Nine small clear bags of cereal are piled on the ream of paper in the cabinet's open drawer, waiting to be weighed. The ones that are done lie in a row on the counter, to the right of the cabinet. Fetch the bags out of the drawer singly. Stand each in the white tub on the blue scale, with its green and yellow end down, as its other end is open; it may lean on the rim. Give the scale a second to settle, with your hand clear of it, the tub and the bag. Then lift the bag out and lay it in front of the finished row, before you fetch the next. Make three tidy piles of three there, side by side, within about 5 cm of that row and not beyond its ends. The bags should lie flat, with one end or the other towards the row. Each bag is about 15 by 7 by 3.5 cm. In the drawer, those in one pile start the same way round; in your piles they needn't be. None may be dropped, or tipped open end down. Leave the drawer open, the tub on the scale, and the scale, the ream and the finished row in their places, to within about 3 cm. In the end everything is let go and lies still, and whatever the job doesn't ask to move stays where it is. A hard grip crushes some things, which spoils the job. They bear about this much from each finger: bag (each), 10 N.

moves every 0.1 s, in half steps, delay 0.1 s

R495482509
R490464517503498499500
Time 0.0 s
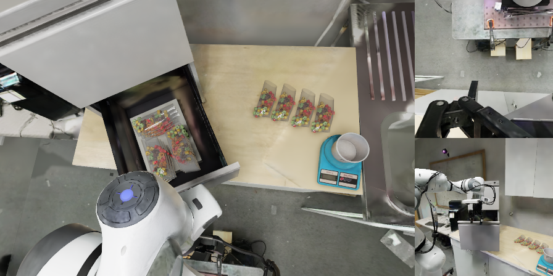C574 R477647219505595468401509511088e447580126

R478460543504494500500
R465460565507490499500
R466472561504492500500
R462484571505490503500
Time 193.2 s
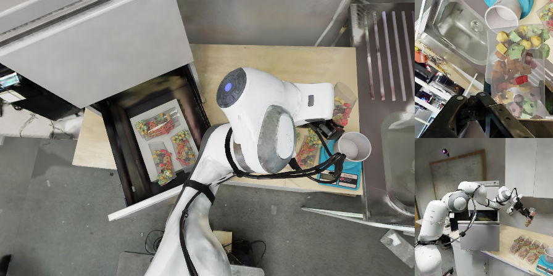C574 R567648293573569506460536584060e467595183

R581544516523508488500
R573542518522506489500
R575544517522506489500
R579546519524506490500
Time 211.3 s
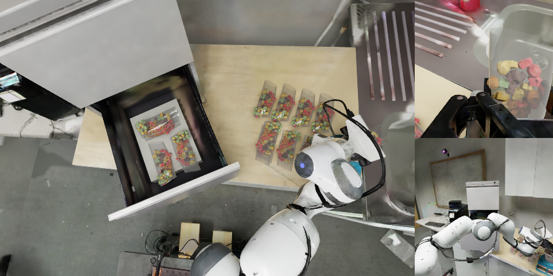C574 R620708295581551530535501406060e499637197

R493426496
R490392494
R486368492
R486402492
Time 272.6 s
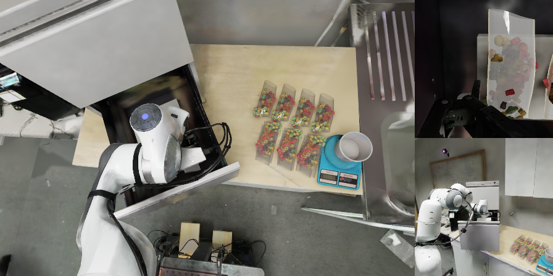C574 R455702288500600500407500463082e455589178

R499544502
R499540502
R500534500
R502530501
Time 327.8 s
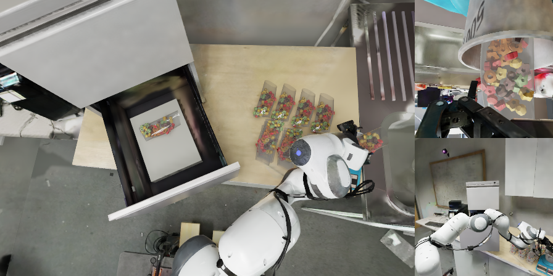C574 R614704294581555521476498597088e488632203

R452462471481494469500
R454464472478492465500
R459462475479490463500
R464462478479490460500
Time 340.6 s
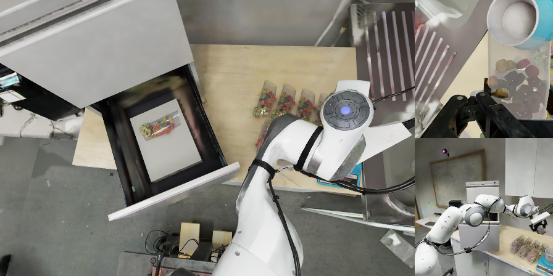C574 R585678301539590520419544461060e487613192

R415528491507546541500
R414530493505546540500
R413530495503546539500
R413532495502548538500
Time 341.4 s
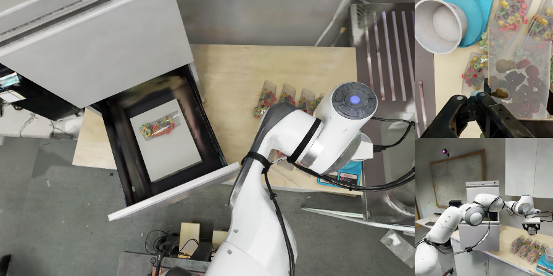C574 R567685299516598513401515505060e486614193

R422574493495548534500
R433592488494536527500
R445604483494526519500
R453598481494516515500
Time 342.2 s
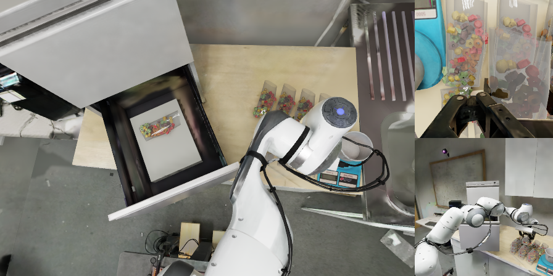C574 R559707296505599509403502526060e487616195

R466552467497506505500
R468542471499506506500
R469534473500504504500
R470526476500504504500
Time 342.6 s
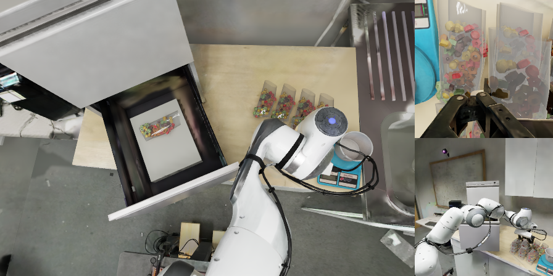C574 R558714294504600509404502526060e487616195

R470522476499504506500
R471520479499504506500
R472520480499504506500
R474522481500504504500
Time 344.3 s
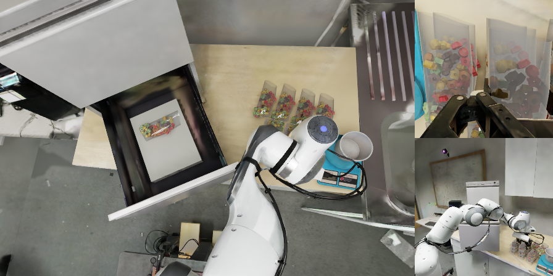C574 R554720291502600508404500529060e485615195

hold
hold
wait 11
R502500501502500501514
R503500502502500501514
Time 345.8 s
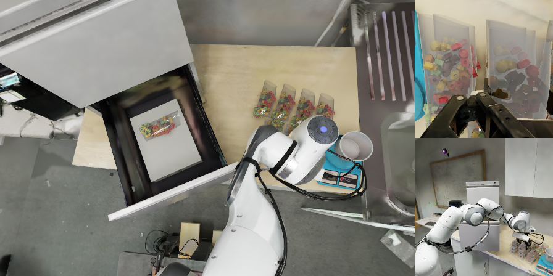C574 R554720290502600507404500529062e485615195

R503498504503498499512
R503498502
hold
hold
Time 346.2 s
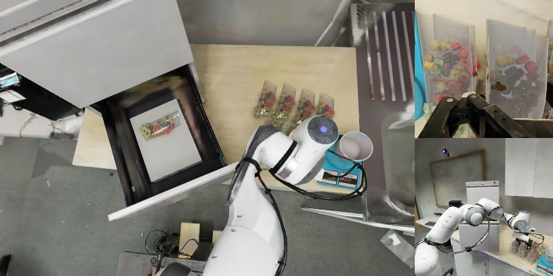C574 R554720291502600508404500529075e485615195

hold
hold
hold
hold
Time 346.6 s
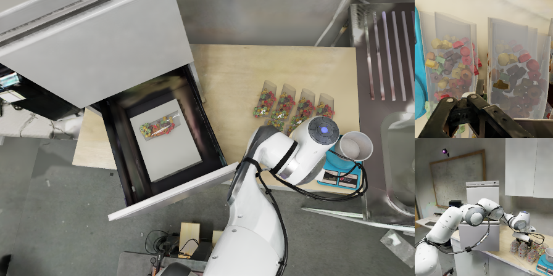C574 R555720291503600509404500528075e485615194

hold
hold
R497480498
R494458499499502502500
R484428500
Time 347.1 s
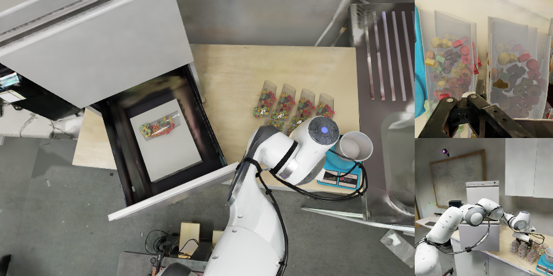C574 R555719291503600509404500528075e485614194

R473402499498506503500
R450380499496510507507
R431368500495514509507
R414374502494518510505
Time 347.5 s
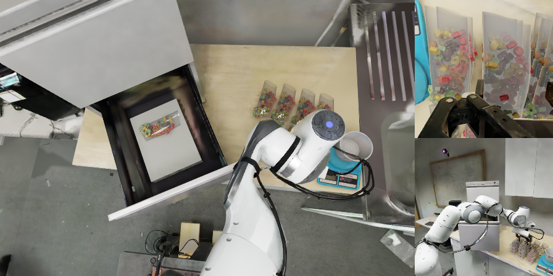C574 R551705293501599510404498529082e482609192

R405382502494522510500
R402396500492524509500
R402404500492524509500
R400412499492524509500
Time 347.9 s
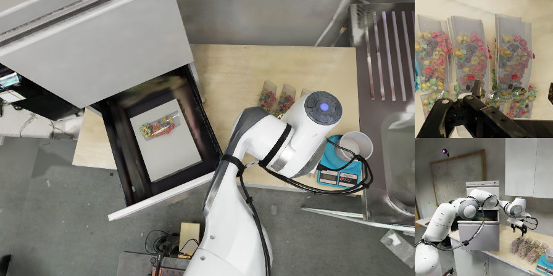C574 R537688295497600509407494536081e476603188

R400414499491526511500
R398416498490526510500
R398416498490526510500
R395420498491528508500
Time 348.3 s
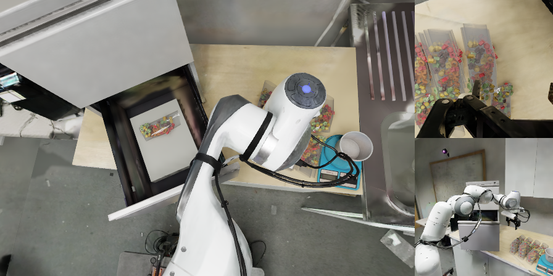C574 R522676297493599508411490545081e471598186

R393424499491528508500
R398432498489528508500
R403440496488526509500
R421452494489524508500
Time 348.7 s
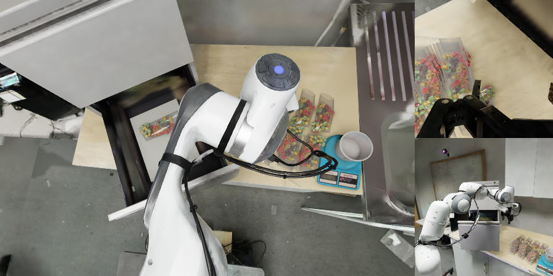C574 R506666299489599506417488554081e466596185

R423460493489524508500
R421464494489524508500
R425468494488522505500
R418470495488524505500
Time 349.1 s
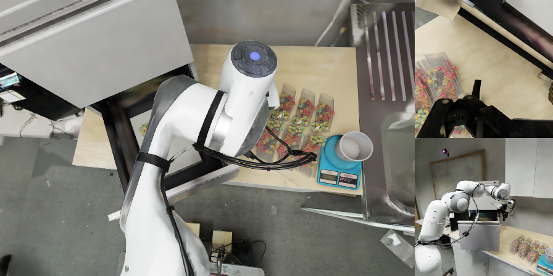C574 R494662300486599504422486561081e463595185

R413474495487524507500
R421478494487524507500
R416486494487524507500
R414494493487526507500
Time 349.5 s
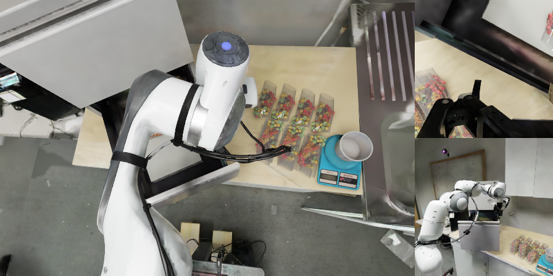C574 R482660302483598502428486568081e461594185

R422496493487524507500
R418508491485524506500
R416518490484524507500
R425524490485522506500
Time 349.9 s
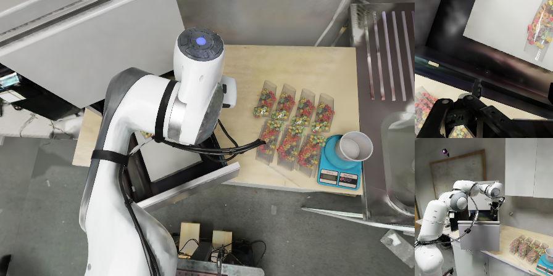C574 R469661303479598500435486574081e458594186

R425534490485522506500
R425544494485524506500
R433544497488522505500
R435552502488522505500
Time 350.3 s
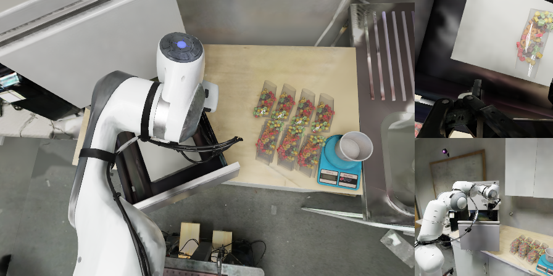C574 R457666303475597497441487580081e456595187

R434556504488524505500
R440554505488522505500
R440558505488522505500
R439562507489522503500
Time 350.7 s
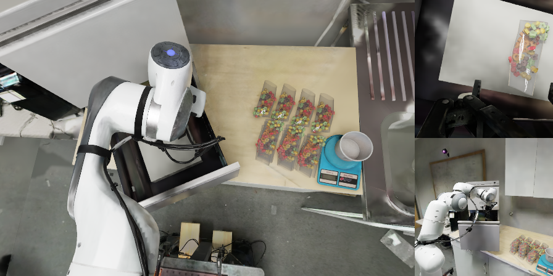C574 R448674304471596494447489584081e454596189

R445558508489520503500
R444562510489518503500
R447562512489518503500
R454560513490518501500
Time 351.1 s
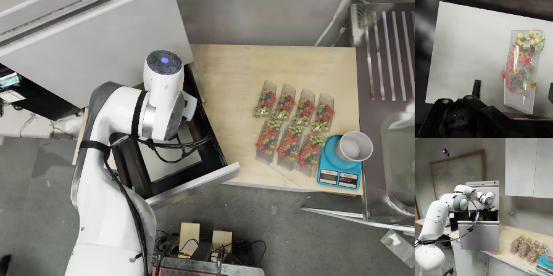C574 R439683305468594492452491587081e453599192

R468544507493514501500
R477540508494512499500
R482534508494512499500
R484532507494510499500
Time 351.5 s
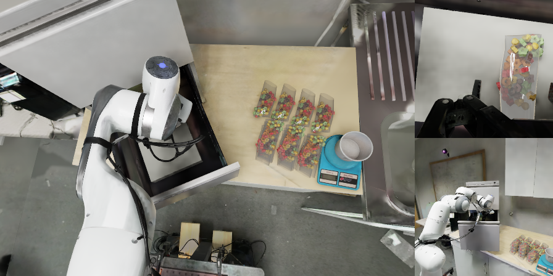C574 R435690307467594492455492589081e452601195

R484530507494510499500
R486526508496510500500
R488522509497508498500
R489518508497508498500
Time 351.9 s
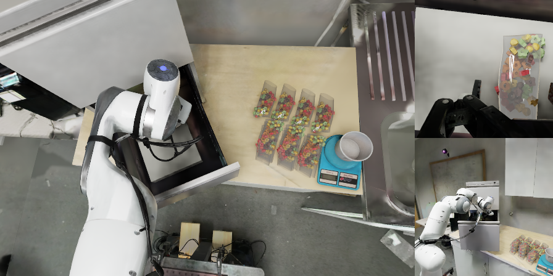C574 R434694308466594491456492590081e452603197

R489518508497508498500
R489518508495508497500
R490514506495508497500
R493508505497508498500
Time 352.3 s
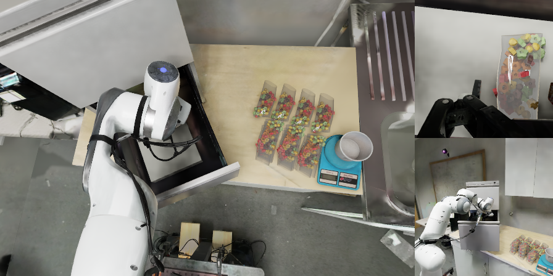C574 R433696308466594491457493590081e452604198

R494504506497508498500
R497500505497508498500
R495500504497508498500
R495500504497508498500
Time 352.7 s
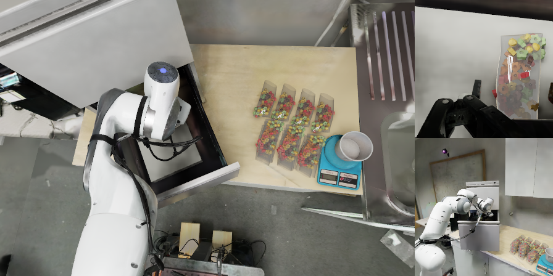C574 R432697308466594491457493590081e452604198

R495500504497506498500
R498502503
hold
R504502500
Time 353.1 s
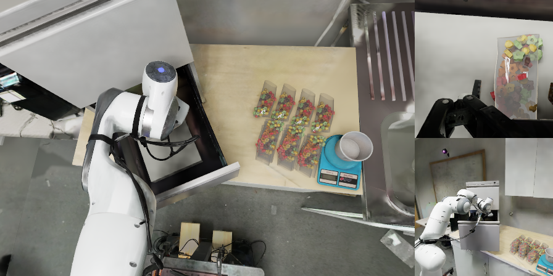C574 R431697309466594492460494591081e451604198

R505500498
R504498497
R502498497
R500498496
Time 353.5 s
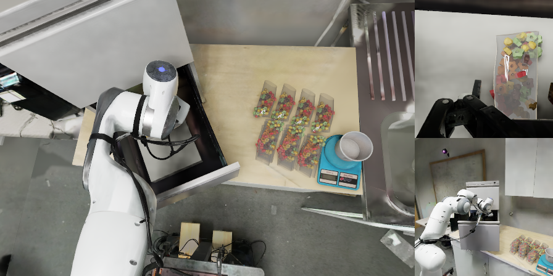C574 R432697310467594492460494592081e451605199

R500498496
hold
hold
hold
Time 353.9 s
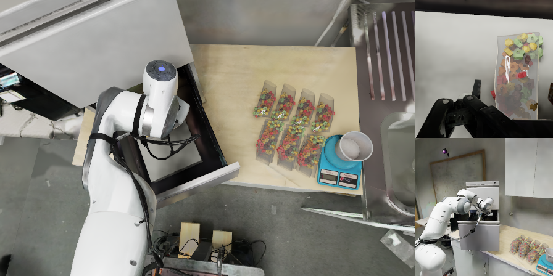C574 R432697309467594491460495591081e451605199

hold
R495510504
R492520509
R488528516
R485534522
R490542522
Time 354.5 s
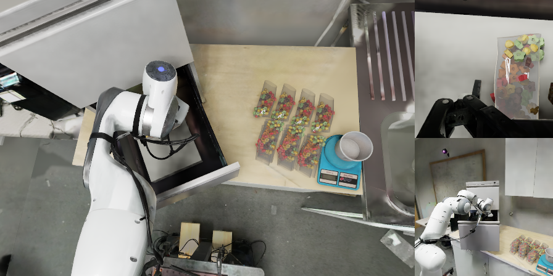C574 R430700309466594490459496591081e451606200

R495546520
R499546518
R500544516
R501536514
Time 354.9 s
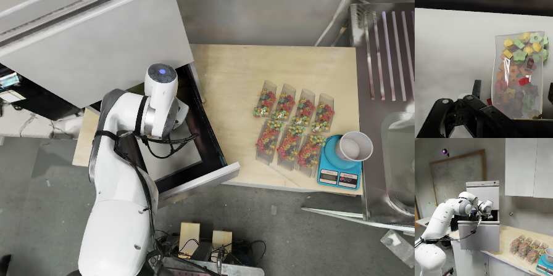C574 R430706310466594489459496591081e450609203

R499532513
R500526512
R500524512
R500520512
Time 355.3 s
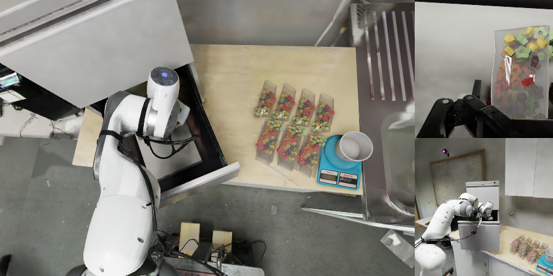C574 R429710311467594489460497592081e450611204

R501516510
R501510510
R501506510
R501502510504500500480
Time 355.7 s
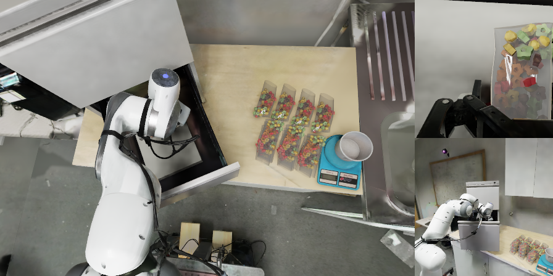C574 R429712311467594489460497592081e450611205

R501502510504500500480
R501502510504500500482
R501502507504500500493
R500502504
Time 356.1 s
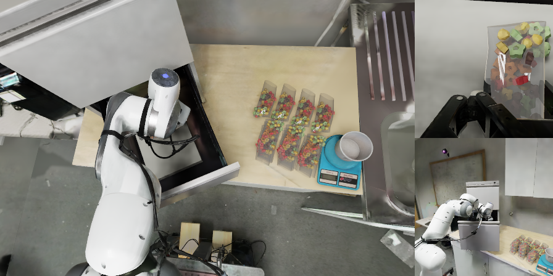C574 R430711312467594490461496592061e450611205

hold
R499490497
R498478495
R499456493
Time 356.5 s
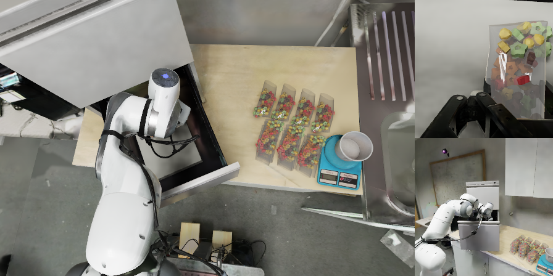C574 R430711313467594491460495592061e450611204

R499432493
R505398475
R511370456
R512394454
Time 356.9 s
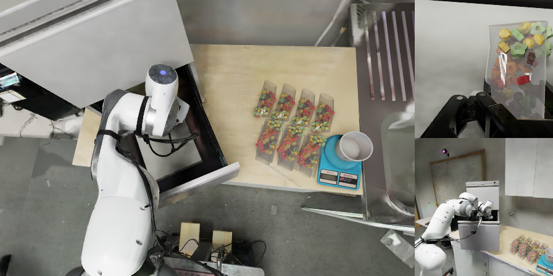C574 R430702313467594492460493591061e450609202

R509428459
R506466464495504502500
R502492469493504501500
R501498470493504501500
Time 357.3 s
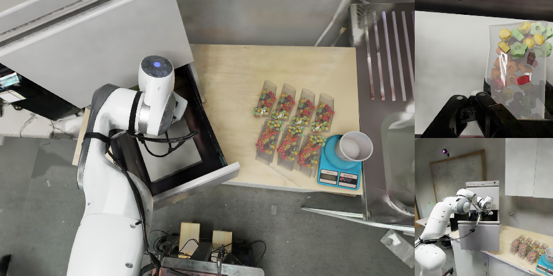C574 R431694311467594493459492591061e450604199

R500496475495504502500
R502490480
R502486485
R499486490
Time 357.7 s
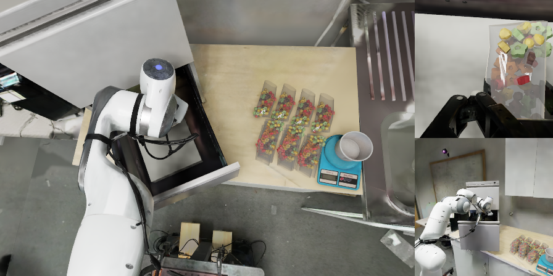C574 R431694309467594491460494592061e451604198

R498492495
hold
R496504503
R498506503
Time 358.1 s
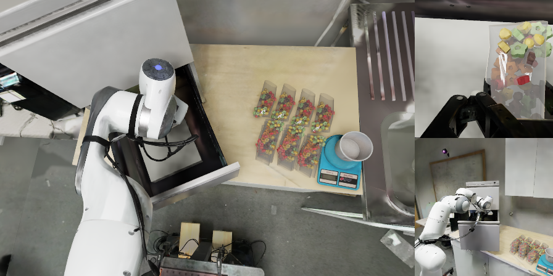C574 R431693308467594491461495592061e451602196

R497504505
R499502506
R501502507
R501502507
R501502507
R501502507
R501502507
R501502507
R501502507
R501502507
R499502506
R500500504
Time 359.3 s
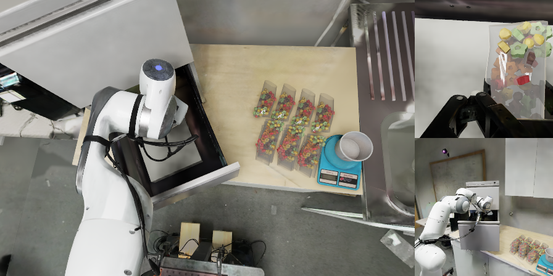C574 R431693308466594491461495592061e451603197

hold
hold
hold
hold
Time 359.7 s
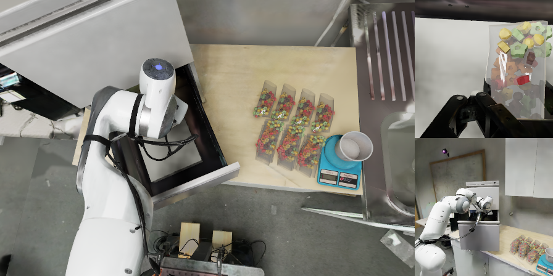C574 R431693308466594492461494592061e451602196

hold
R509470484499500497500
R519440470
R538410448499500490500
R555388427499500486500
R571386414498502478500
R578394406499502474500
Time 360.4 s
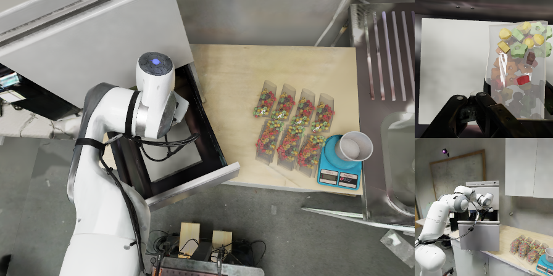C574 R437679305470595494461494592061e451598191

R587406407496502470500
R591416411495504468500
R600422425496504466500
R603426436495504465500
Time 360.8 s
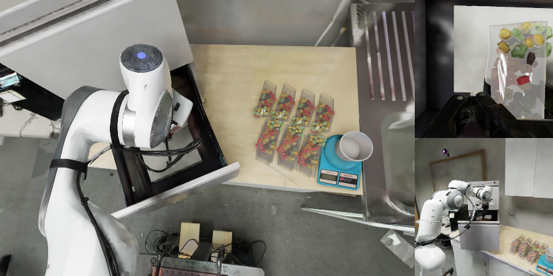C574 R450665297484599495462499593061e451591182

R609430449496504463500
R612432460496506463500
R607438473495506465500
R601444484495506468500
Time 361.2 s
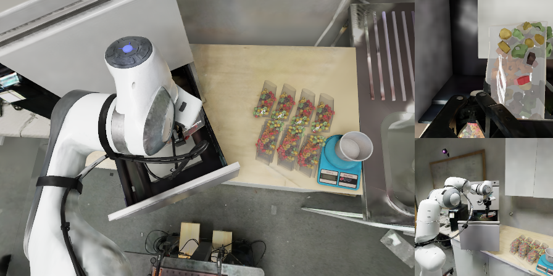C574 R466655293501600495465505593061e451589178

R585454488495504472500
R585460493494504474500
R588464499494504474500
R584470501494504474500
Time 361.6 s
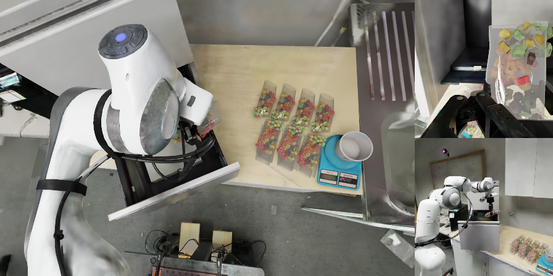C574 R478648293513599495468509594061e452589178

R588474506494504474500
R593476506494504474500
R587478505495504476500
R591478505495504476500
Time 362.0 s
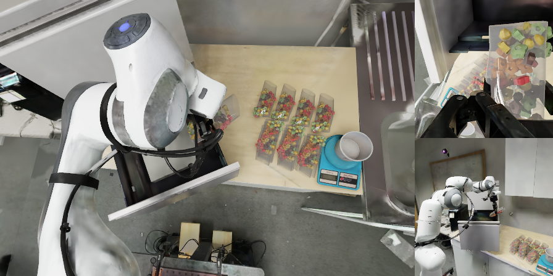C574 R491645294525597495471513595061e453591181

R596478506495502476500
R589480504495502476500
R594484505495500476500
R599486508498500476500
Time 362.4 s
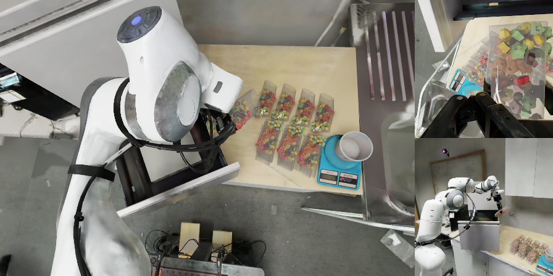C574 R503643296534594493476516596061e454593184

R594488509498498478500
R598492509498498478500
R601494509499496477500
R595494507498496478500
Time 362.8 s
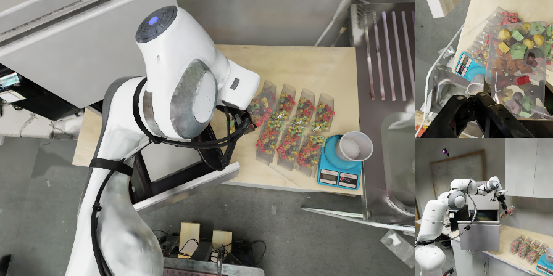C574 R516643297543590494480517597061e456594186

R596496506498496478500
R599498503498496478500
R593498502498496478500
R596502501500496479500
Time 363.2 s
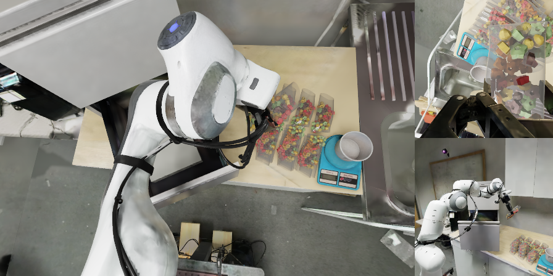C574 R529644298551586494482517597061e458596188

R599506499501494478500
R592506496500496479500
R592512492500496479500
R593514490502496480500
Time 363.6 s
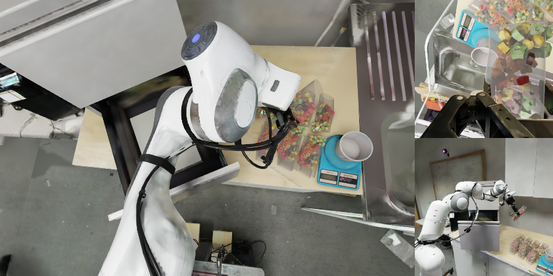C574 R543645299559581497484516597061e461597189

R585514488502496480500
R588518486502498480500
R589520484505498480500
R581518486504498481500
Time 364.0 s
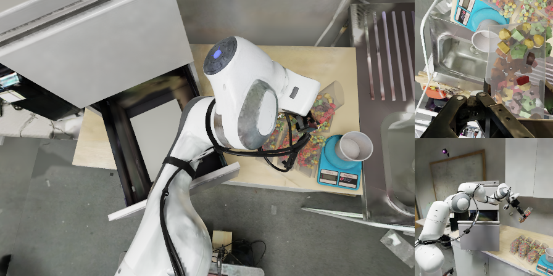C574 R556648299566576499484514598061e463599190

R585522484504498481500
R587524485506498481500
R580522485505498482500
R582524482505498482500
